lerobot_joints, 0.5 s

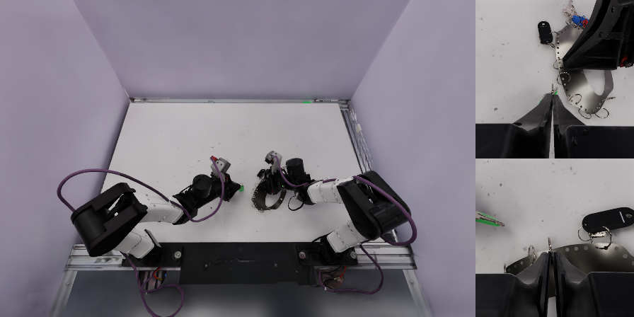R joints 24 92 25 28 -30 3, 263 -89 24, 41 74 -54, 69 -63 -35, 3. L joints -48 87 21 48 3 -25, 238 8 81, 60 -74 -32, -61 -68 41, 4. Camera -110 11 854, 52 -1 -86, -1 -100 0
{"right_j1.pos": 24.4, "right_j2.pos": 91.5, "right_j3.pos": 24.9, "right_j4.pos": 28.4, "right_j5.pos": -30.0, "right_j6.pos": 3.0, "right_grip.pos": 3, "left_j1.pos": -47.9, "left_j2.pos": 87.1, "left_j3.pos": 20.8, "left_j4.pos": 48.3, "left_j5.pos": 2.7, "left_j6.pos": -25.0, "left_grip.pos": 4}

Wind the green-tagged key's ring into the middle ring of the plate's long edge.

{"right_j1.pos": 24.6, "right_j2.pos": 91.5, "right_j3.pos": 24.9, "right_j4.pos": 28.5, "right_j5.pos": -29.8, "right_j6.pos": 3.1, "right_grip.pos": 0, "left_j1.pos": -48.6, "left_j2.pos": 89.9, "left_j3.pos": 23.1, "left_j4.pos": 48.5, "left_j5.pos": 2.6, "left_j6.pos": -24.7, "left_grip.pos": 0}
